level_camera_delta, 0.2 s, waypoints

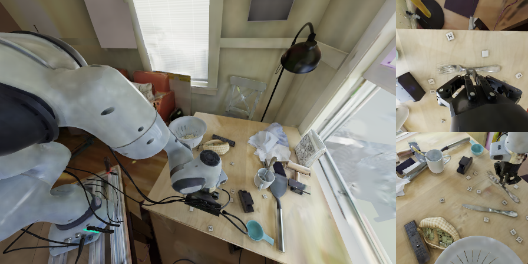R 18 673 234, -4 100 0, -95 -3 30, 17. Camera 709, -1 68 73, 100 2 0

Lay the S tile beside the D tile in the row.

R417485553502445496483
